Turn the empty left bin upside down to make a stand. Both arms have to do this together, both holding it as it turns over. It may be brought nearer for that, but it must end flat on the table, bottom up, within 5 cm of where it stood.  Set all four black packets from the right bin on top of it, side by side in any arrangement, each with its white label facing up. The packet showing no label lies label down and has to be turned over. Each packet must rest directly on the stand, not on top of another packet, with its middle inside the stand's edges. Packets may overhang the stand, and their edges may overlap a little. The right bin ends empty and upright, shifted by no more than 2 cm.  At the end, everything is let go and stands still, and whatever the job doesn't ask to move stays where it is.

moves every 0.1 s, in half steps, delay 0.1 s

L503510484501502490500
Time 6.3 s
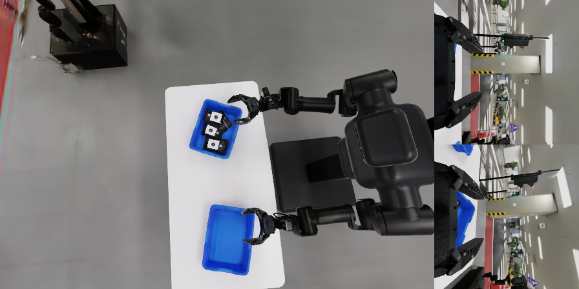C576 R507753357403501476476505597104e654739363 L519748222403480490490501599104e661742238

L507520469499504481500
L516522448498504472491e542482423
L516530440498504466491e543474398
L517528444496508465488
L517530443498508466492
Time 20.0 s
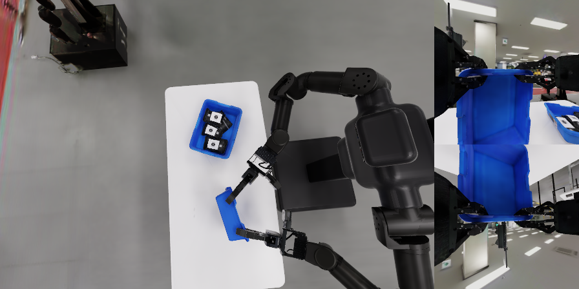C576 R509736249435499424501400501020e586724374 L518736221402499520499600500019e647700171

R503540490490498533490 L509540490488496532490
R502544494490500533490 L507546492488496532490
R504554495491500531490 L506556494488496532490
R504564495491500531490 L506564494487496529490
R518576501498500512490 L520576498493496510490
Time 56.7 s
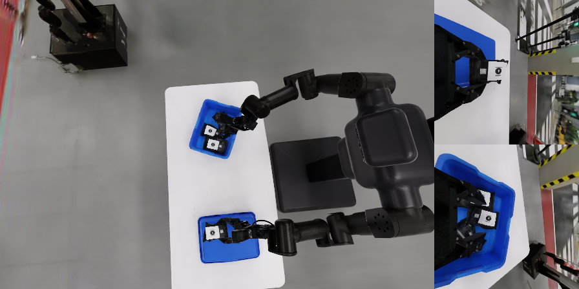C576 R493797348439578512516497599081e605732380 L499782215424564493490499600065e627743225

R496512499495514494500 L501502496
R494510498495514494500
R496512499496516493500
R494512498494516492500 Le500494479
R494506498495512496500 Le501494475
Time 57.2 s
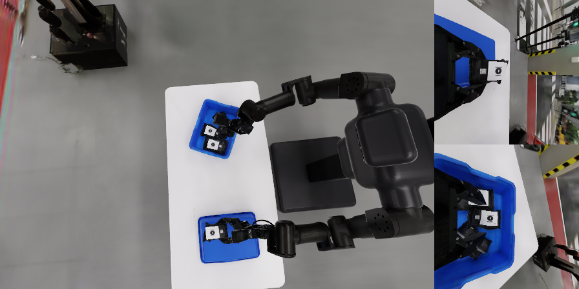C576 R493801348446583517528499596081e602734374 L499782215424564493490500600065e627742221

R496502501 L499500496
hold
hold
hold
hold
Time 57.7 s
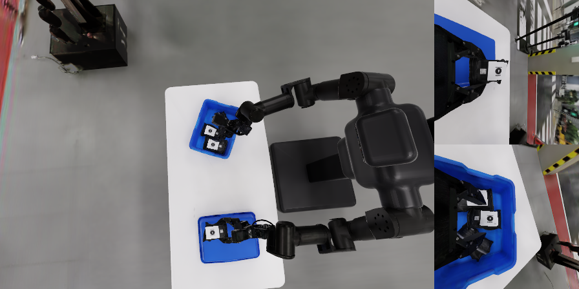C576 R493801348447583517531500595081e601734372 L499783215424564492490500600065e627742219

hold
hold
hold
hold
R499506502 L500506500
R497510503 L500510500
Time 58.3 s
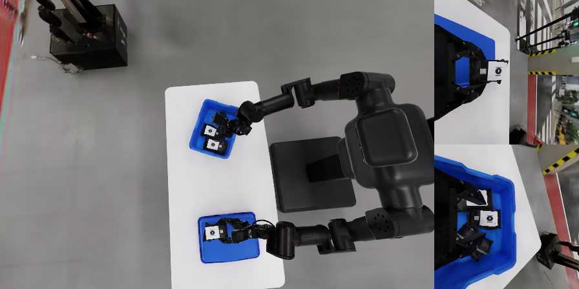C576 R492802348447583517531501595081e601734372 L498783215424564492490500600065e627742218

R497514503 L502514501
R498514501500502500500 L502516499
R498514499 L502514499e505496485
R499514498 L504514499e504494480
R498512501500502500500 L502514499
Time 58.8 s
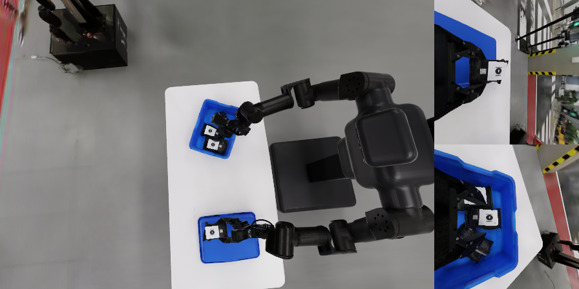C576 R492805349447583518532501595081e600734371 L498785215423564492490500600065e628741217

R498514501 L504516501
R496514499 L502516501
R498514499502502499500 L502514501
R499512502 L502516501
R501512502e495494509 L502516501e502496486
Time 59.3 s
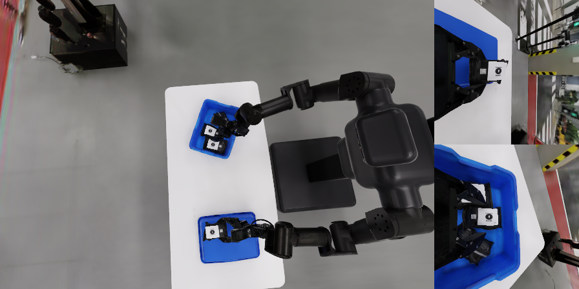C576 R491808350447583519534500594081e600734370 L498788215423564492490500600065e628741216

R503512505e496494513 L504518501e503496484
R503512509 L502518499
R505514506 L502512501
R505516506 L502506501
R506516508
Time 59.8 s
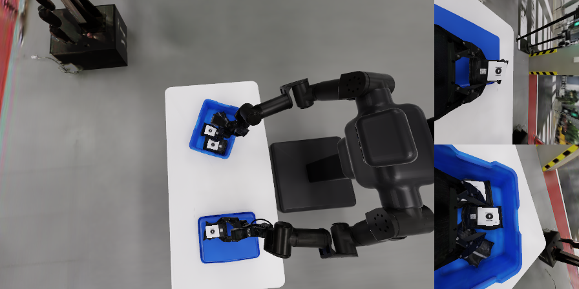C576 R491811351447583519534500594081e599733371 L498791215424564492490500600065e628740214

R508516507
R500500500500500500500 L500500500
R500500500
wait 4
R501504502
R503508505
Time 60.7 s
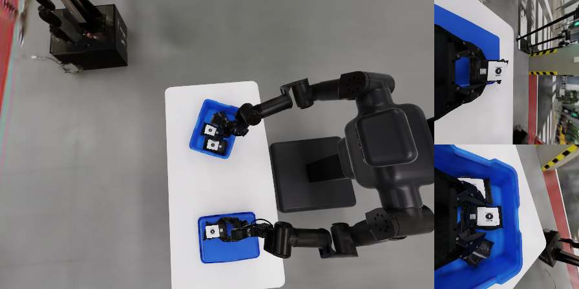C576 R491811351447582519534501594081e599733371 L499791215424564492490501600065e628740214

R503508505500500500463 L500500500500500500536
R503506503500500500463 L500500500500500500536
R505504504502500499471 L500500500500500500532
R506506502502500499480 L500500500500500500515
R506506502501500498480
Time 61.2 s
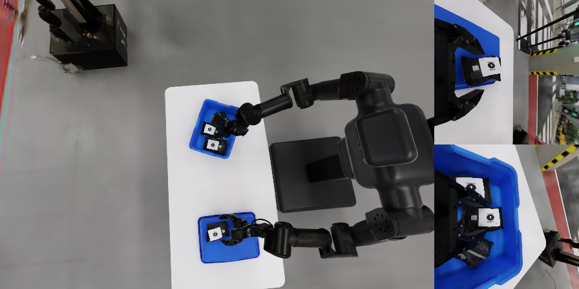C576 R490812352446582519534501594066e599733371 L499791215424564492490501600099e628740214

R506506502501500498480
R506504502
R504504501
R504474501 L504476501
R504444501 L510454501
R498406501504486507490 L515422500
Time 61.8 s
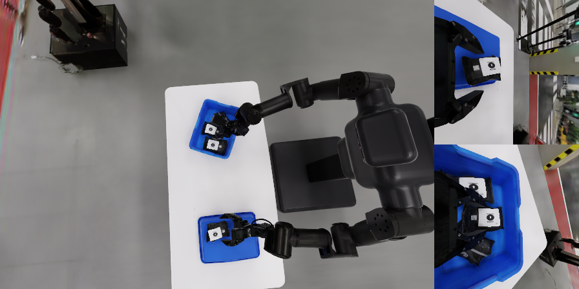C576 R492808352448583520534499594066e600732374 L500787215424565492491501600100e629740213

R499388502507472511490 L521410500
R506392502509466511490 L519414512496510505500
R504400499511464512490 L522428523492520506500e517486457
R509422484511464512490 L525460528488526505500e525480445
R510436474511464512490 L519480533486528506500
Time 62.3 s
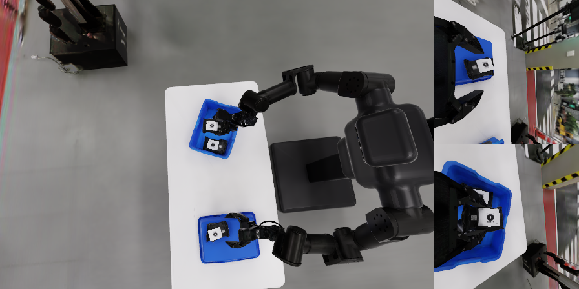C576 R494784350438578509506493600066e603727387 L505769219422562499502505600100e632738207

R517460457512462510490 L522492538486530506500
R515472450512464510490 L521492540486532506500
R517480443510464509490 L523492536486530504500
R515476442509462511490 L522492538486530504500
R515476444511462512490 L520488537486530504500
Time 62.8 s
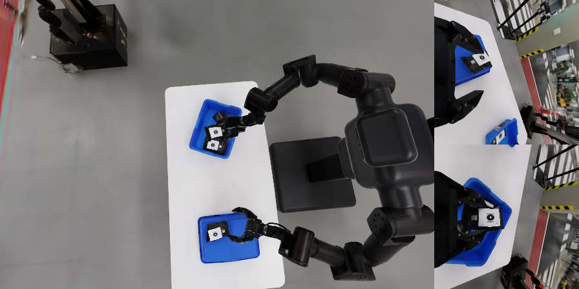C576 R499779338432573494474483595066e603722395 L509766228420559513528518594100e636731194

R515476444512462510490 L520490537486530504500
R515476442510464509490 L520488537488530507500
R514474441509464511490e489484509 L520490537488530507500
R516476440509462511490 L522492538486530504500
R516476440509462511490 L522490538486530504500
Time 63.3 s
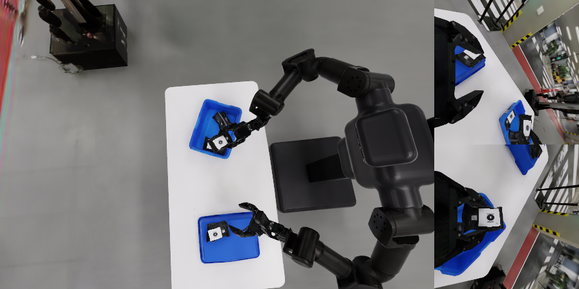C576 R504776324431569478446471579066e600717398 L514764237423557527551530581100e637722184

R515474442511462512490 L518486537488530507500
R516474440511462512490 L520488537488532507500
R514474439509464511490 L520488537488530505500
R514474439509464511490 L518488537486530504500
R517474438509462511490 L518486539488530507500
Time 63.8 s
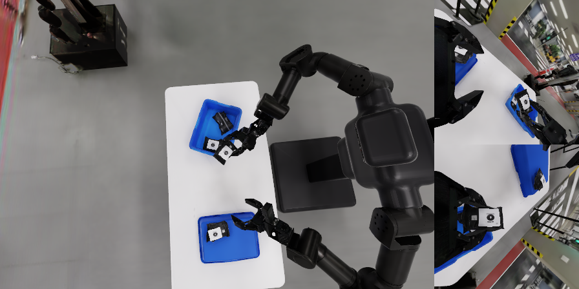C576 R509773310435567463427459555066e596712400 L519760246429558541568541560100e635714178

R516474440510462509490 L518486537488530507500
R516476440510462509490 L520488537488530507500
R514472439509462511490 L518486537488530507500
R518474441509462511490 L520488537488530505500
R517474443509464511490 L517488534488528505500
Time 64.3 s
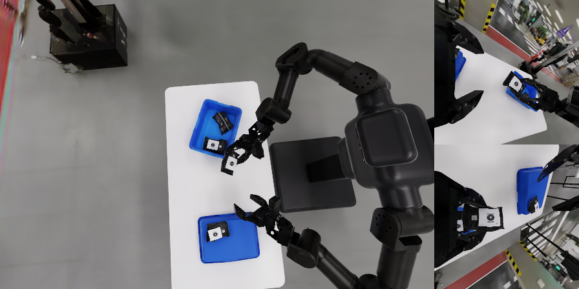C576 R515769297446567450417450524066e589707399 L524757256439559552579551535100e632709175

R510480461504478507490 L511492520493516504500
R507482464502482507490 L508494515493514504500
R509484465505480506490 L511494520493518504500
R509484463505480506490 L509492519495516503500
R505482470502484507490 L507494512495512503500
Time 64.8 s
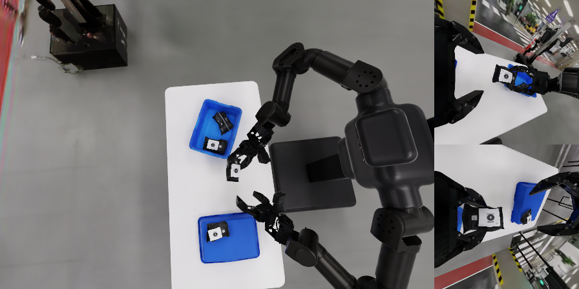C576 R518767288453568444416446505066e585704397 L527756261446561557582555518100e629707174

R505486476503486505490 L505496510495510503500
R504488480503488503490 L505498510498508501500
R502486480501488504490e495502494 L503498509498506501500
R502486480501490504490e497504495 L503498509498506501500
R506490481501490502490 L505496510498508501500
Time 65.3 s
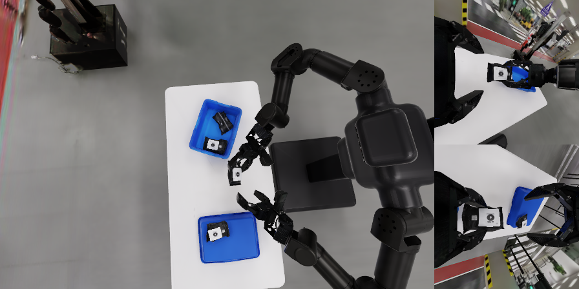C576 R519766285456568441418443495066e582703396 L528755263449562559582557511100e628707174

R506490481501490502490 L503496509498506501500
R500490487 L501498504
R498490491
R500492494
R500492494
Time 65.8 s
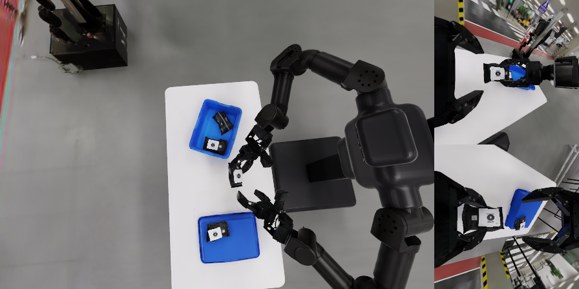C576 R520765283458569440418443492066e582703395 L528754264450563560582557508100e627707174

R500492494
R500492494
R499492496
R499494498
R501496498
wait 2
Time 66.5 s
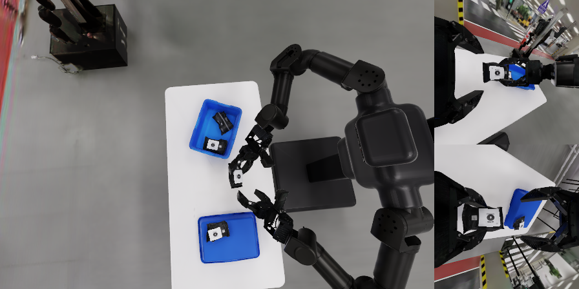C576 R520765282458568440419443491066e582703395 L528754264450563560582557508100e626708176

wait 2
L490512512
L480526523
L473540534
L468546538
L470544537
L473538534
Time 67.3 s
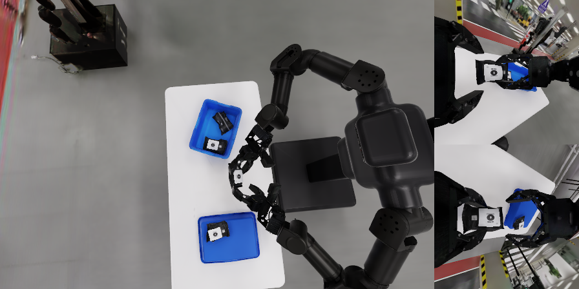C576 R520765282458568440419443491066e582703395 L522763273450563560581557508100e621715181

L484522518500500500460
L494508505500500500460
L497500497500500500460
L499502498500500500460
R502496494 L501504498499500498460
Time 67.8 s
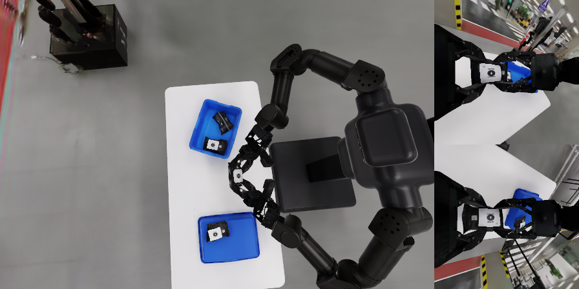C576 R519765283458569440418443491066e582703395 L520765275450562560581558508065e618718185

R502498494 L501504498499500498460
R502498494 L501504498501500498460
R502498494498500499526 L501504498
R502498494498500499526 L502504499
R501498496498500499521 L501504498
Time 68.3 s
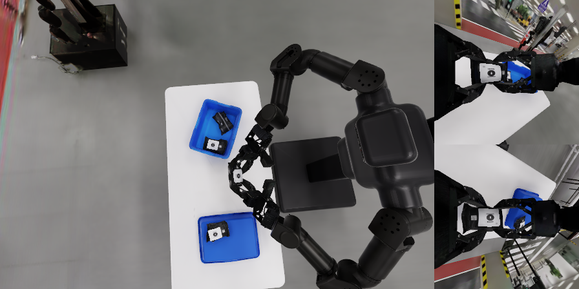C576 R520764281458567439419442492083e582703395 L520766275450563560582557508065e618718185

R498506508502502501509
R499508510 L498496499
R502508507 L499496502
R501506504 L499496502
R501504502 L499496502
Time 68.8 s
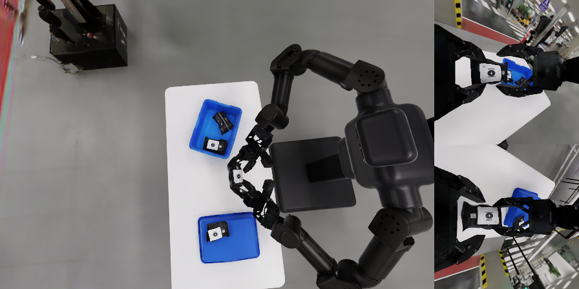C576 R520764282458567439419442492091e582702396 L520766275451563560582557508065e618718185

R513482521
R524460537
R522452553497510497500 L496498484502490499490
R516456559494518494500 L493498469506482495490
R507476538495512496500 L497502476504488495490
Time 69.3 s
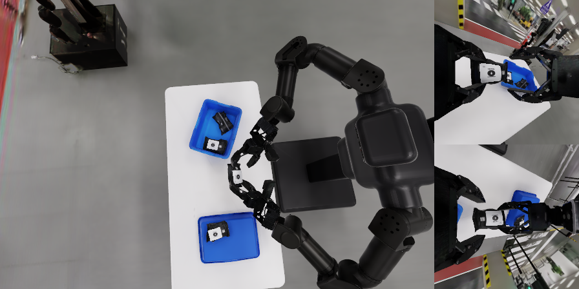C576 R524757292456568441417445499091e586700402 L519765272448562558582556514065e620718184

R493498523493518496500 L496502465506480494490
R483516522488530490500 L492502450511468491490
R480520525487534488500 L492504437512464489490
R478522525487534488500 L493504439512466489490
R478522525487534488500 L491502439511466491490
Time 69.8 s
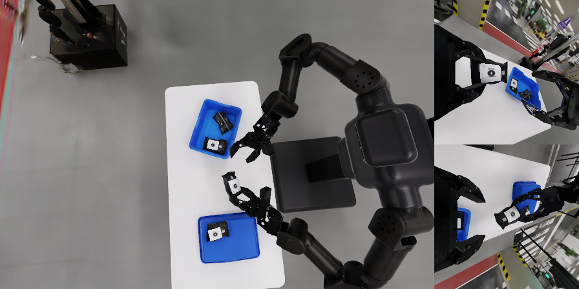C576 R520760298447566447415452524091e591703404 L517765260439562549579547540065e625719184

R479522527487534488500 L491502439511464491490
R477522527489534488500 L491502439512464489490
R477522527489534488500e525548480 L493502441514464489490
R478520525487534488496e525550478 L489500438513464491490e522530525
R480524525485536487500 L491502439512464489490
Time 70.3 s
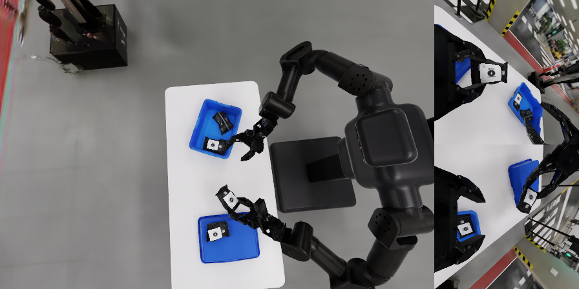C576 R515765305440567457423465554091e596712400 L514766244431563534565535567065e631723186

R477524527487534488495 L490502436514464489490
R479524527487534488500 L488500436513464491490
R477522527486534490500 L488508428511464491490
R480522525487534488500 L488510428512466489490
R487514517492522491500 L492508450509478492490
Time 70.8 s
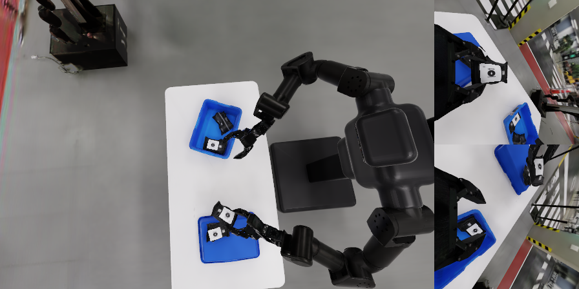C576 R509771312436570469441480578086e601721394 L511767227428567518543521588065e632729193

R485510514492520493500 L490504451507480496490
R483516520490526493500 L489510438509474492490
R487516517492522493500 L492510443509476492490
R487516515492520491500 L490508445508476494490
R483514520490524491500 L489512434509474492490
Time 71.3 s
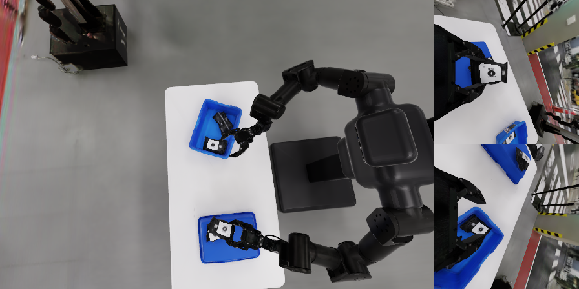C576 R506774316435572476455489589086e603727388 L509769214429570509526514596065e629732198

R484512518492522493500 L488510442508478494490
R487514517492524493500 L487508440508476494490
R484516518490526491500 L491514434511472493490
R485516514490522491500 L491510441510476495490
R484514518490522493500 L490516443508478494490
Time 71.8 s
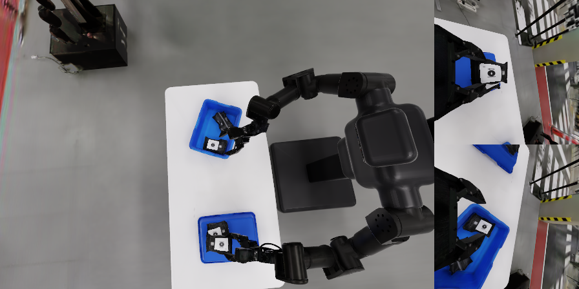C576 R502778321436576484474498597086e605732380 L506771198432574500505505600065e624734202

R483514520490526493500 L488522436509474492490
R486514519492524493500e505518462 L490520443509476492490
R483524516490524491495e501516461 L495540469505488497490e494498498
R479538521488528490495 L497564489e514502496
R483528516492522493500 L507564496501498496490
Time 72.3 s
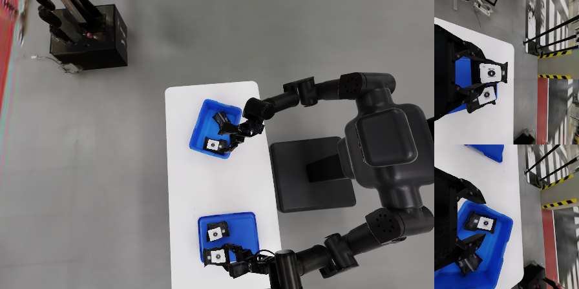C576 R498784326439579492497508600083e605735373 L504779187435575494491500600065e619734204

R486540506495512496500 L508532500
R485554502496506499500 L502506501
R489558503
R490546499501504498500 L502504501
R490536499 L502504501
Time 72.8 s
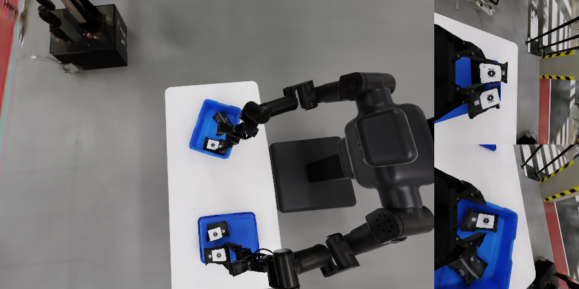C576 R495796328441580495504510599082e605736370 L504783187436576494490500600065e621734204

R492528493e488494507
R492522498e488492511 Le501494490
R493518504 Le502494488
R493512502
R494512500
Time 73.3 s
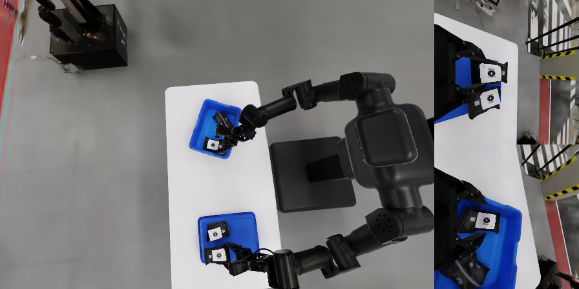C576 R494802328441581495504510599082e603736370 L505783187436576494490500599065e621734203

R494512498
R494512498
R494508498
R494502498
R495496496
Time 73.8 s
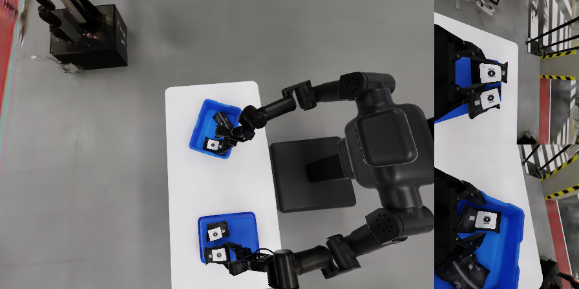C576 R494805328441581495505510599082e603735370 L505783187436577494490500599065e621734203

R495496496
R495496496
R496496499e494496506
R496496499e496496507
R499498504
hold
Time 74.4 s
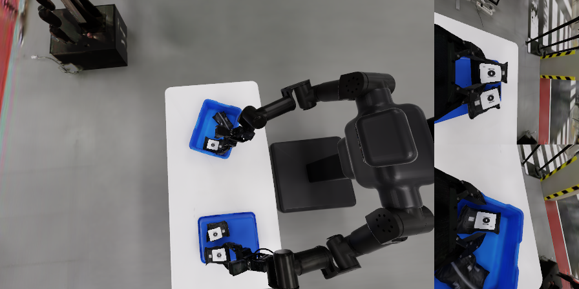C576 R493805328441580495504510599082e602735370 L505783187436576494490500599066e621734203

hold
hold
R500506500 L500504500
R498512501499500498500 L500508500
R499516504 L500512500
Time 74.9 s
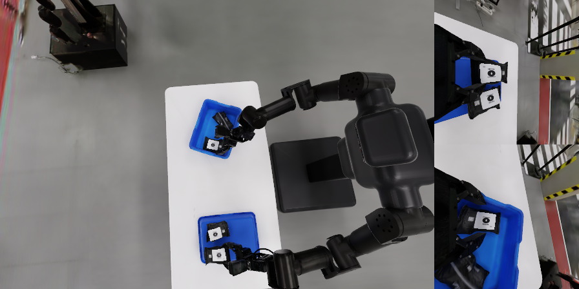C576 R493806328441581494505510599082e602735370 L504784187436576494490500599066e621734203

R495514503 L500512500
R496514501 L502512501
R498510499 L502508501
R498508499501500498500 L500510500
R498512501 L500510500
